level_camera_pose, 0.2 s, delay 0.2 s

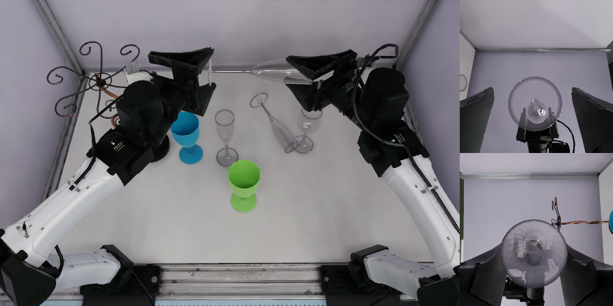R 118 528 507, -57 2 82, 1 100 -2, 51. L -62 530 514, 37 2 93, 2 -100 2, 90. Camera 958, -2 86 51, 100 3 0
R529632377443502582501600498051 L485633379537502593502400502090

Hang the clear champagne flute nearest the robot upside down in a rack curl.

R528632376441502581501600498039 L484631378537501593501400501090
